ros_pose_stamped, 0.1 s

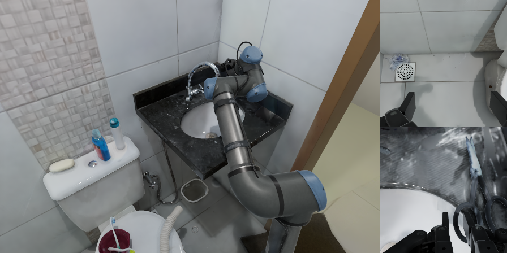R 543 -698 20, 42 -11 -90, -15 -99 6, 20. L 371 363 -70, 47 1 -88, 2 -100 0, 87. Camera -118 1 701, 60 -43 -68, -58 -81 1
right_pose: {position: {x: 0.5434, y: -0.6980, z: 0.0198}, orientation: {x: 0.973, y: -0.066, z: 0.217, w: 0.043}}
right_gripper: {position: 0.0196}
left_pose: {position: {x: 0.3714, y: 0.3634, z: -0.0703}, orientation: {x: -0.970, y: -0.007, z: -0.245, w: 0.004}}
left_gripper: {position: 0.0874}

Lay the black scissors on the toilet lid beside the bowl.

right_pose: {position: {x: 0.5458, y: -0.6988, z: 0.0145}, orientation: {x: 0.973, y: -0.066, z: 0.216, w: 0.043}}
right_gripper: {position: 0.0189}
left_gripper: {position: 0.0875}
